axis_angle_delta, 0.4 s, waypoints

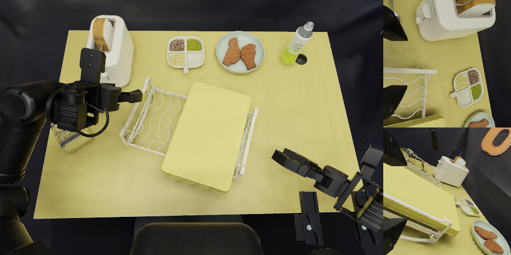R 299 -254 205, 59 71 -39, 22 -60 -77, 86. L 492 195 212, 54 -14 -83, -25 -97 0, 73. Camera 152 -2 870, 32 -1 -95, 0 -100 1

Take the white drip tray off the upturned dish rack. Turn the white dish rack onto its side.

right position: -3.8 4.0 -3.8; rotation: 0.71 0.65 0.27 18.8; gripper: 8.5
left position: 0.7 -0.7 -1.6; rotation: 0.28 0.96 -0.07 13.4; gripper: 6.1
